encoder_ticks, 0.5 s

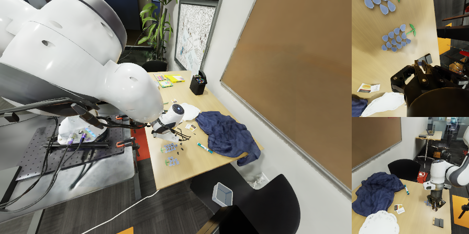R joints -65 55 35 -131 -56 154 -45, 400 -75 69, -12 25 -96, -86 46 23, 21. Camera 250 -507 754, 33 61 -73, 92 -37 10
1309,2677,2449,554,1415,3802,1535,21

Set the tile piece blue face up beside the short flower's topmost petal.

1432,2665,2402,687,1514,3627,1734,0
